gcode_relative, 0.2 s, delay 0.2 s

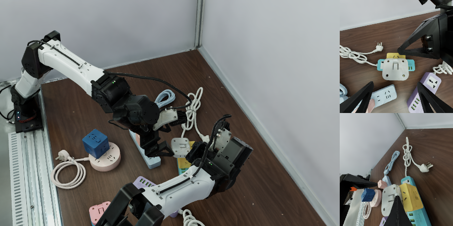R 468 -49 130, 2 91 -40, 68 -31 -66, 0. L 395 -13 140, 64 -16 -75, -26 -97 -1, 87. Camera 185 -572 896, 24 64 -73, 94 -35 0

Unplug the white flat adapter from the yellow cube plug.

T2 G91 G1 X0.3 Y0.2 Z0.2 A0.0 B0.0 C0.0 S88.7
